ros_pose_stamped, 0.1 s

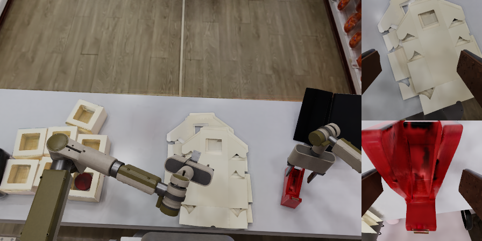R 413 -477 87, -25 7 -97, -26 -97 0, 84. L 377 -30 279, 47 -17 -87, -34 -94 0, 84. Camera 17 19 1284, 47 1 -88, 5 -100 2
right_pose: {position: {x: 0.4131, y: -0.4768, z: 0.0868}, orientation: {x: -0.983, y: 0.130, z: 0.128, w: 0.019}}
right_gripper: {position: 0.0838}
left_pose: {position: {x: 0.3765, y: -0.0303, z: 0.2787}, orientation: {x: 0.952, y: -0.165, z: 0.255, w: 0.045}}
left_gripper: {position: 0.0840}

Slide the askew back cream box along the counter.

right_pose: {position: {x: 0.4269, y: -0.4670, z: 0.1287}, orientation: {x: -0.987, y: 0.116, z: 0.112, w: 0.019}}
right_gripper: {position: 0.0840}
left_pose: {position: {x: 0.3764, y: -0.0305, z: 0.2789}, orientation: {x: 0.952, y: -0.165, z: 0.255, w: 0.046}}
left_gripper: {position: 0.0839}
